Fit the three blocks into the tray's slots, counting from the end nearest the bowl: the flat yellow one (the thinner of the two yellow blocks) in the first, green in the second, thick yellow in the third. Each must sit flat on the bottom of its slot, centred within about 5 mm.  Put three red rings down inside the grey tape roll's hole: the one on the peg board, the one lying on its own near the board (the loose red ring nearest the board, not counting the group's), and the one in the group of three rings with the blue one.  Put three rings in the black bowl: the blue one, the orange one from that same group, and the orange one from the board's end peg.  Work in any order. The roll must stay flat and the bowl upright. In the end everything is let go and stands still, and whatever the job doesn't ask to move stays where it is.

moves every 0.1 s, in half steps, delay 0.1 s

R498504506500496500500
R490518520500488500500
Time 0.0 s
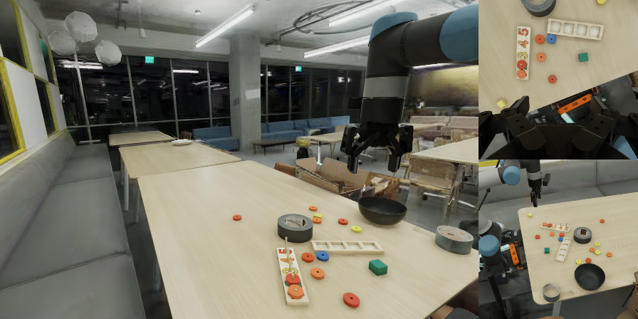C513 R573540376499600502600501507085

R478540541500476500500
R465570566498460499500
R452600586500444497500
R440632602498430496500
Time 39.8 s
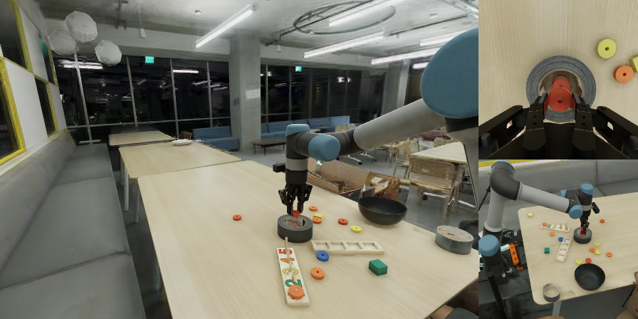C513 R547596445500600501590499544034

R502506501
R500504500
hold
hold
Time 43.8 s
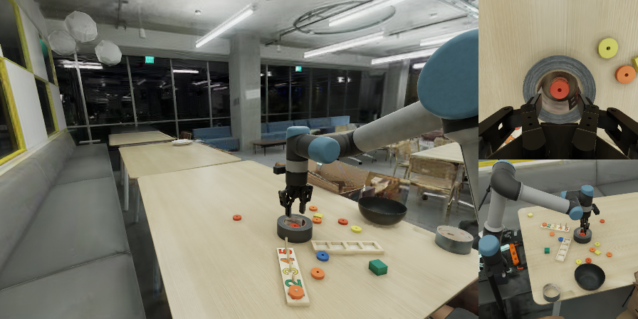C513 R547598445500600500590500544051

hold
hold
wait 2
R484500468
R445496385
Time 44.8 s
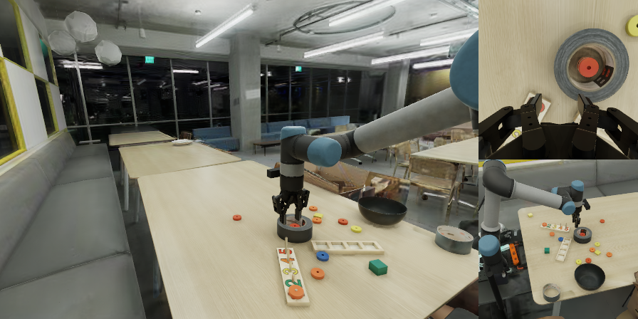C513 R538596426500600500590500544051

R450510210
R470510279
R485516257
R497518289
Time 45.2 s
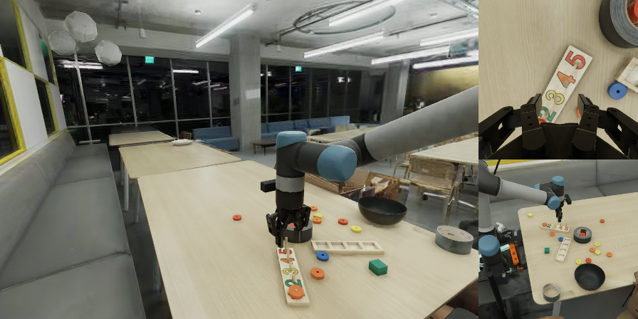C513 R531597395500600500590500544051

R502516343
R506512396
R505508444
R505506471
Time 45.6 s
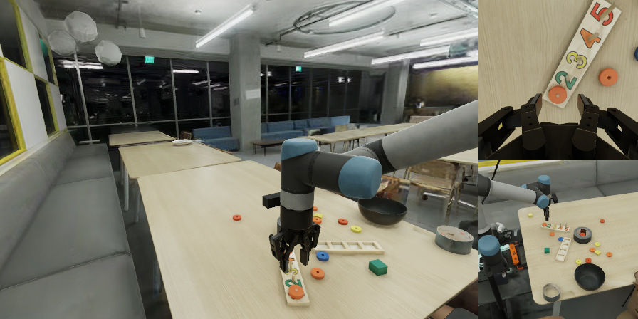C513 R531598375500600500590500544051

R503504487
R502504494
R502504497
hold
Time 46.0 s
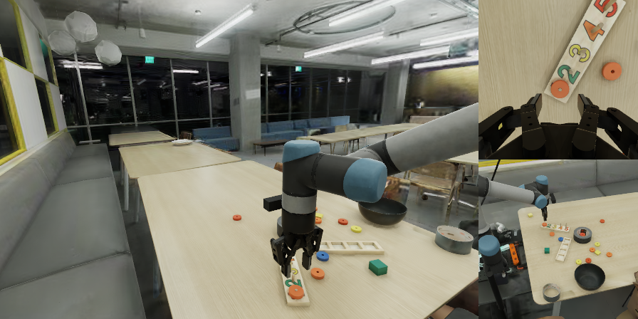C513 R531598372500600500590500544051

hold
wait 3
R499512502
R499524502
R500534500
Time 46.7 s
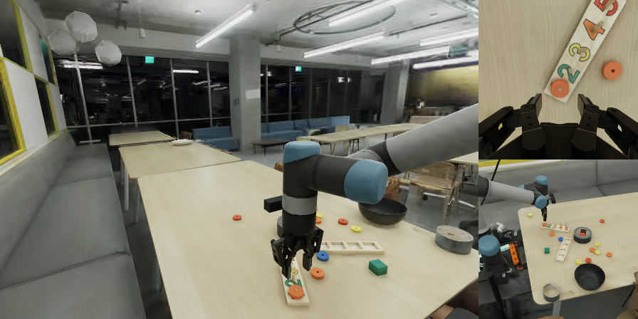C513 R531599372500600500590500544051

R500544500
R500548500
R501550498
R501548498
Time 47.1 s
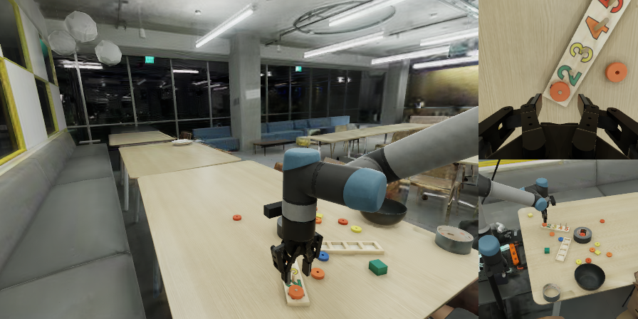C513 R531603372500600500590500544051

R501546498
R500540500
R500536500
R500530500
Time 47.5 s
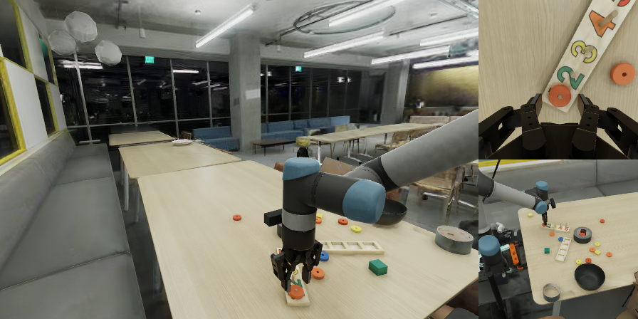C513 R531609372500600500590500544051

R500524500
R501516498
R501512498
R501508498
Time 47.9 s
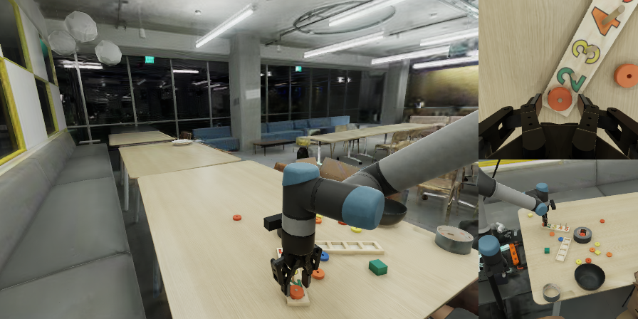C513 R531611372500600500590500544051

R500506500
R500504500
hold
R500500500498500499460
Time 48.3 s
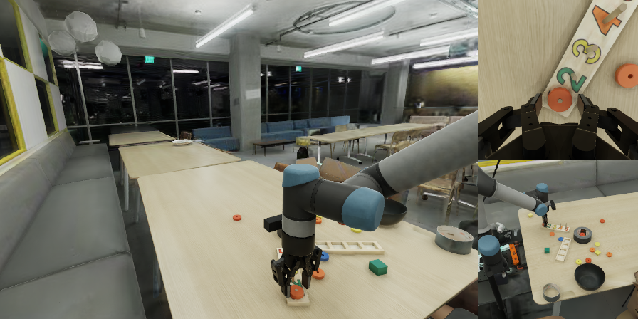C513 R531612372500600500590500544051

R500498500500500500460
R500496500500500500460
R500496500
R499494502500500500460
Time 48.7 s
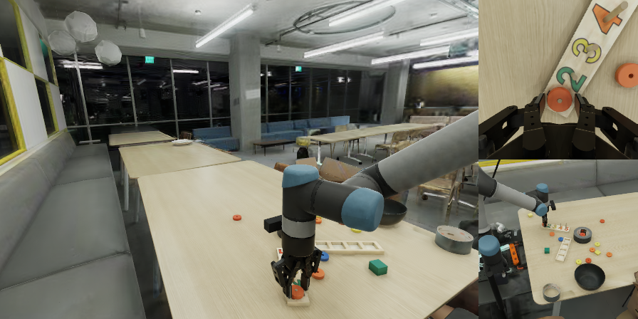C513 R531612372500600500590500544038

R499494502500500500467
R499490502500500500467
R499486502500500500467
R499480502
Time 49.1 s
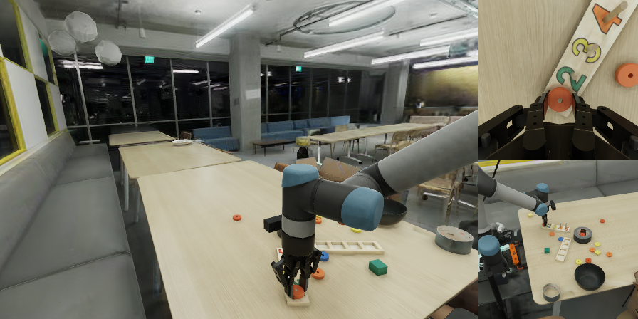C513 R531612372501600500590499544034

R499474502
R499468502
R499464502
R499462502
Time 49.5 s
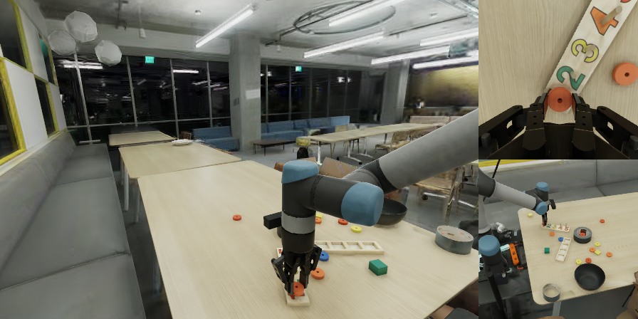C513 R531609372501600500590499544034

R499460502
R500458500
R500458500
R500458500
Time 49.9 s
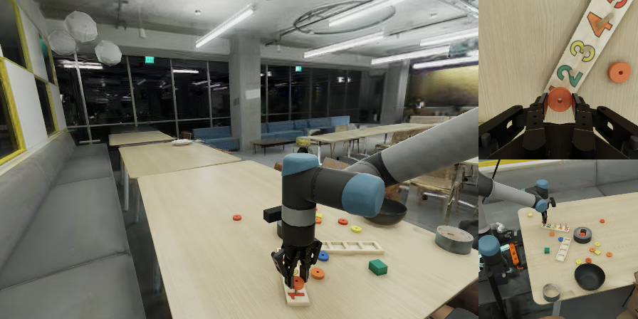C513 R531605372501600500590499544034

R499458502
R499468502
R499476502
R499486502
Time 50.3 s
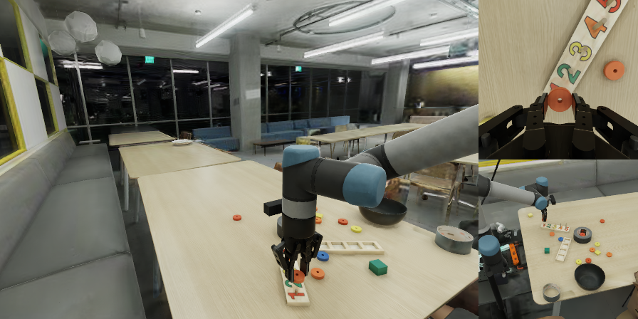C513 R531601372501600500590499544034

R499492502
R499494502
R499496502
hold
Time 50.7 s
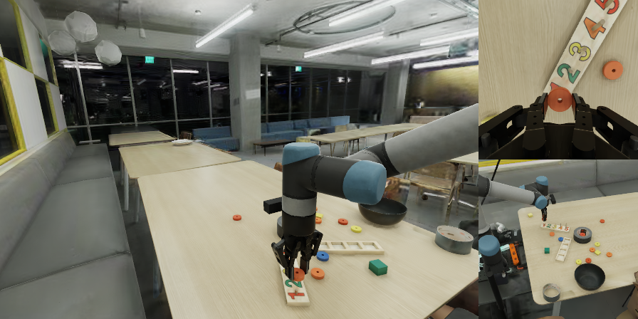C513 R531600372501600500590499544034

hold
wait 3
R502500511
R510498546
R525494599500502500490
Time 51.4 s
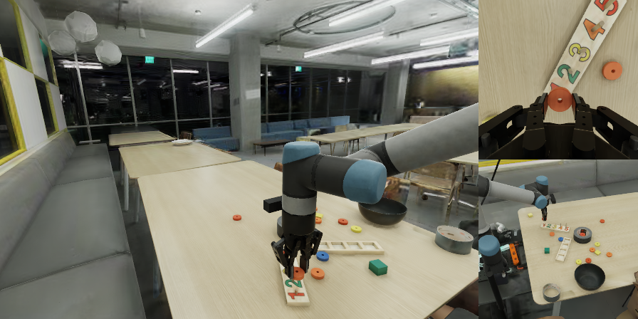C513 R531599372501600500590500544034

R549490660
R581488723500504500490
R574492690
R609490727500506500490
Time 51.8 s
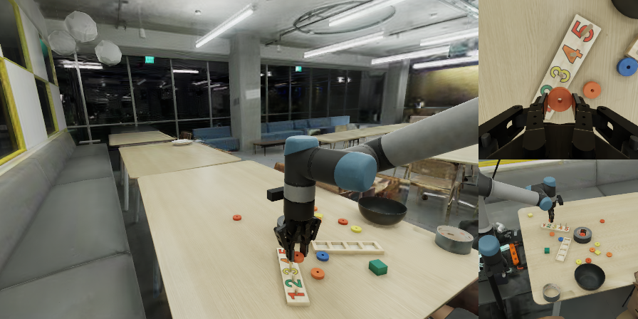C513 R536598389500600500590500543034

R653490755
R632494709
R682494737497506500490
R643496672
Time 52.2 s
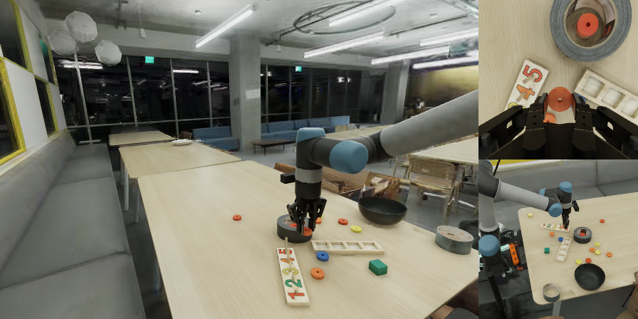C513 R550596417500600501591500541034

R695496699
R654498648
R713500673500504500490
R668502629
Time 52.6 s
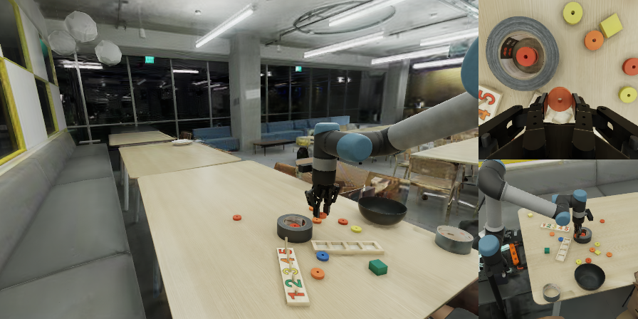C513 R571595440500600500592500540034

R725502644
R675502606
R725504614498504499490
R756504610
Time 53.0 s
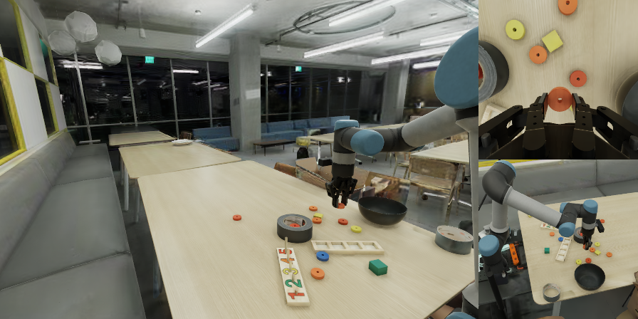C513 R594594456500600501592500539034

R710506585
R720506575497504500490
R700506557
R666506543
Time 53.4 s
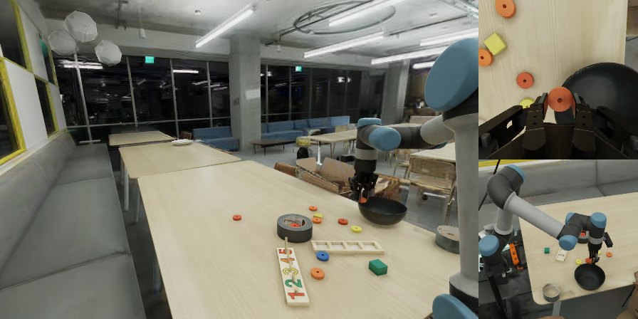C513 R621594468500600500593500537034

R617506529
R571506516
R537506508
R516506502
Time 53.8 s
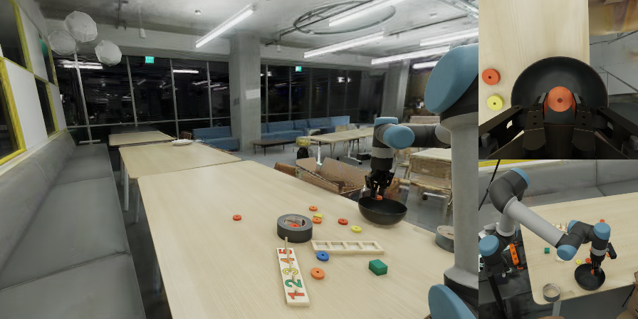C513 R637594472500600500593500537034

R506506499
R498504499
R494502498
R493502500
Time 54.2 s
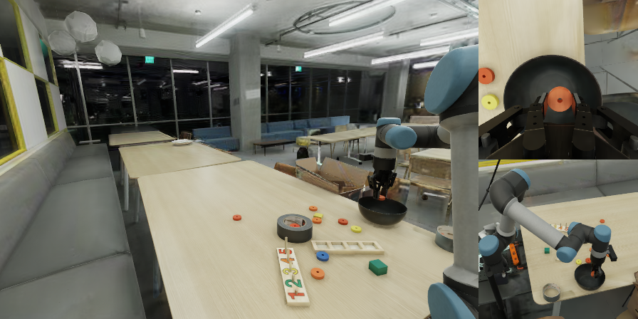C513 R639595472500600499593500537034

R493500500
R494500498
R496500499
hold
hold
